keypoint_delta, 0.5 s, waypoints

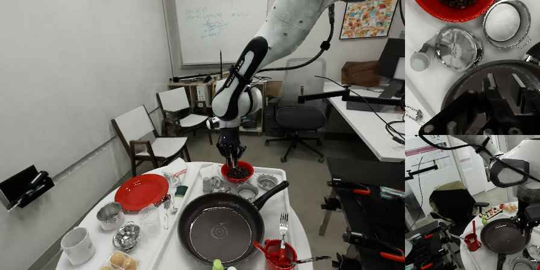R 83 478 676, 2 99 -15, 78 -11 -62, 23. Camera 669, -4 44 90, 100 8 0

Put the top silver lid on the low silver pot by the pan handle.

R456617527491499499499499495
